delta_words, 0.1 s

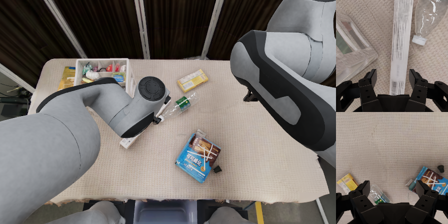R 261 544 302, 1 100 -2, -4 -2 -100, 78. L -102 712 268, -19 97 15, 77 24 -59, 55. Camera 841, 0 93 37, 100 0 0

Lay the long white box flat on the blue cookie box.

R close 1 L right 3 down 4 tipnear 1 tipright 1 close 1
